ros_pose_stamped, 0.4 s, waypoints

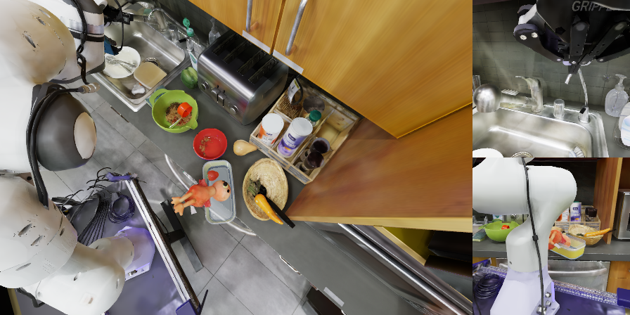R 435 688 268, 63 43 -65, 55 -83 -1, 0. Camera 365 -107 806, 17 23 -96, 83 -56 1
pose: {position: {x: 0.4347, y: 0.6881, z: 0.2680}, orientation: {x: -0.870, y: -0.259, z: -0.402, w: 0.125}}
gripper: {position: 0.0000}

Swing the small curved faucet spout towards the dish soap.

pose: {position: {x: 0.4503, y: 0.7121, z: 0.2574}, orientation: {x: -0.864, y: -0.262, z: -0.413, w: 0.123}}
gripper: {position: 0.0004}
